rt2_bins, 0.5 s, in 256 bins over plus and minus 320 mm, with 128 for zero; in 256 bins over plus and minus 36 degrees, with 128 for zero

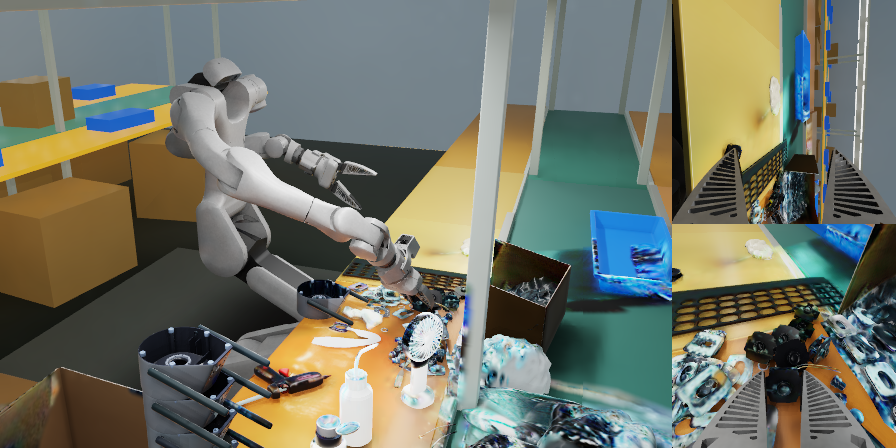R 646 -141 28, 26 62 -74, 95 -31 6, 48. L 362 263 192, 93 1 -38, 38 -1 93, 119. Camera 955 -1670 813, -32 88 -34, 94 34 0

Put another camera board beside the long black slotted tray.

0 128 126 145 128 128 128 175 128 128 128 128 128 128 3
